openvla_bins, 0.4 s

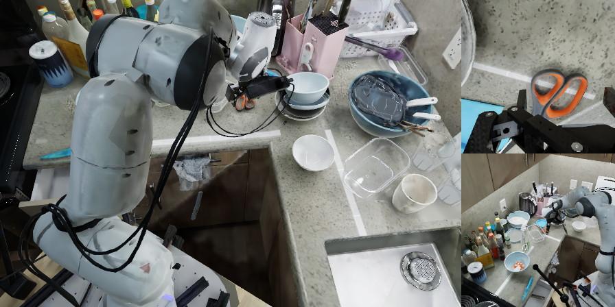R 52 -181 1123, -8 47 88, -90 35 -27, 88. Camera 880, 0 -54 -84

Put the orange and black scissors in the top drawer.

127 133 135 127 128 127 255
